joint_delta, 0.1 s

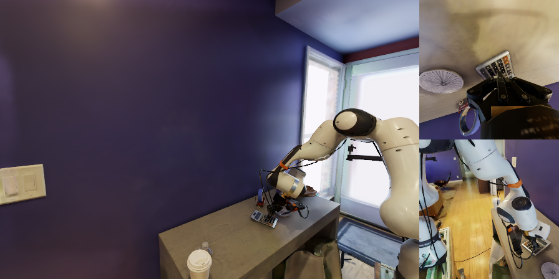R joints -46 29 28 -131 46 176 -52, 553 -189 39, 40 13 -91, 23 94 24, 0. Camera 135 740 636, 70 -71 -13, -71 -70 -1

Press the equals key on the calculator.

R469474496484495464480501
